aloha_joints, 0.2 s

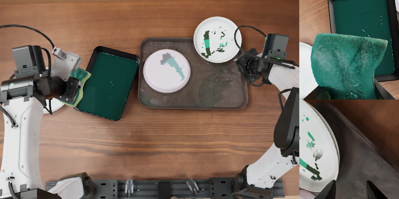R joints -12 110 65 -18 -17 47, 432 -292 57, 49 20 -85, -70 -50 -52, 33. L joints 11 78 67 -56 14 32, 312 268 201, 41 -18 -89, -40 -92 0, 45. Camera 32 28 920, 30 1 -95, -2 -100 -2
[0.191, 1.363, 1.168, -0.982, 0.247, 0.552, 0.47, -0.217, 1.922, 1.133, -0.313, -0.302, 0.826, 0.35]

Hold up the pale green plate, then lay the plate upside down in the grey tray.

[0.191, 1.363, 1.168, -0.982, 0.247, 0.552, 0.01, -0.216, 1.928, 1.152, -0.295, -0.313, 0.823, 0.35]
